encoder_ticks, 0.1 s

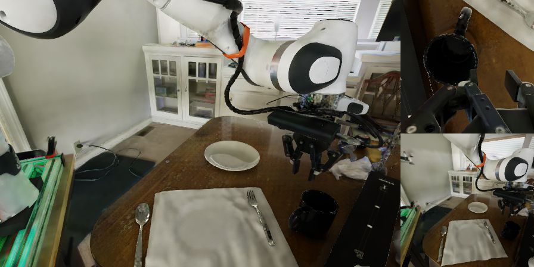R joints -44 56 38 -76 -40 122 -13, 705 -235 144, 1 -6 -100, -23 97 -6, 41. Camera 288 -525 473, 35 82 -45, 92 -39 0
1543,2685,2484,1181,1595,3433,1904,41

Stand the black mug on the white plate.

1546,2720,2488,1246,1619,3401,1873,40
